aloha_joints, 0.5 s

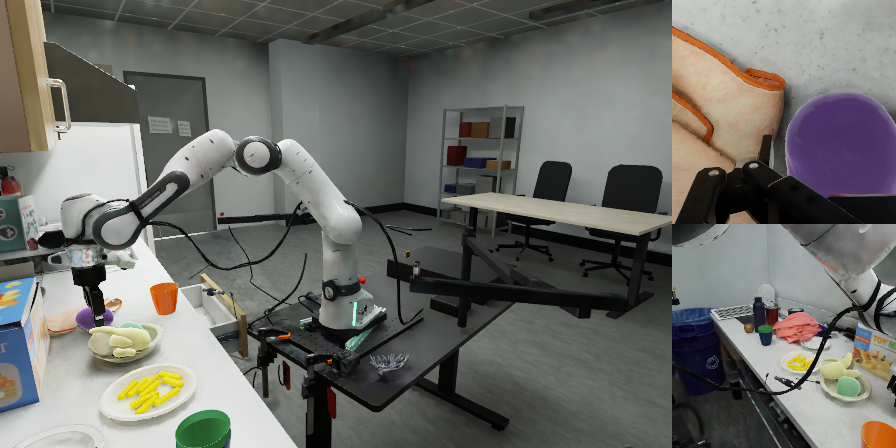R joints -38 38 12 -89 -9 127 -18, 614 -338 219, 0 0 -100, 10 100 0, 88. Camera 869 803 707, -71 -67 -22, -69 73 0
[-0.671, 0.667, 0.205, -1.561, -0.166, 2.209, -0.313, 1.00]

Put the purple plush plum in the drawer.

[-0.671, 0.659, 0.206, -1.568, -0.164, 2.208, -0.311, 1.00]
